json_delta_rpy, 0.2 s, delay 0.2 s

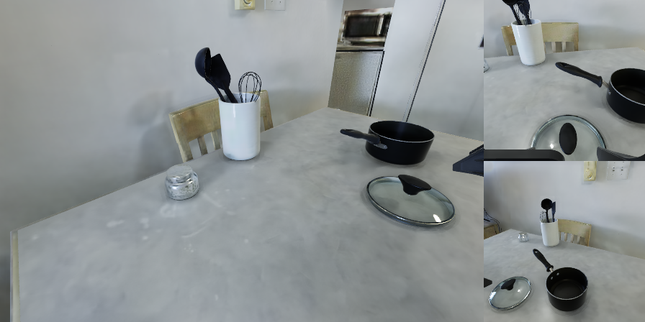R 387 -45 139, 94 -12 -31, -13 -99 -2, 74. Camera 377 489 360, 67 -56 -50, -66 -75 -4

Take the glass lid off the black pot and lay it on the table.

{"done": true}
